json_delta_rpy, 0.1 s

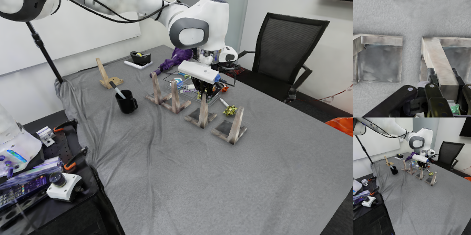R 683 -287 167, -2 4 -100, -23 97 4, 20. Camera 263 -713 611, 40 62 -68, 81 -59 -6

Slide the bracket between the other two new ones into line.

{"arm": {"grip": 0.00}}
